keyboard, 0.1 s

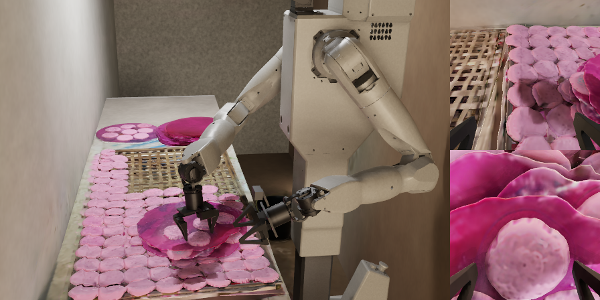R -85 845 1532, 12 99 -12, -89 5 -46, 89. L 43 730 1334, -91 38 -14, -15 0 99, 89. Camera 909, 0 34 94, 100 0 0

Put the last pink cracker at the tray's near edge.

R> f2
